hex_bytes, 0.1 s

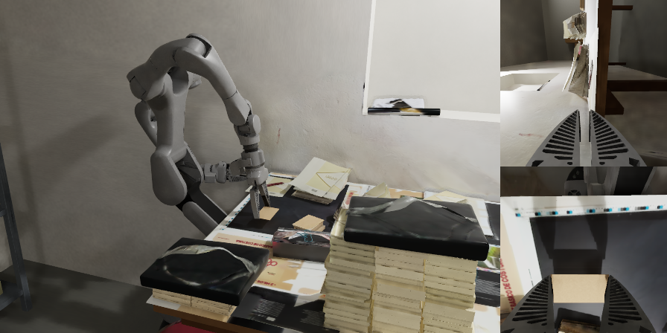R 46 756 1588, 18 98 -7, 39 0 92, 97. L -3 782 2029, 99 1 -15, -1 100 0, 16. Camera 806, 0 34 94, 100 0 0

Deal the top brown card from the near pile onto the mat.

83D8058117F27F87D7326800800800800800800DA8
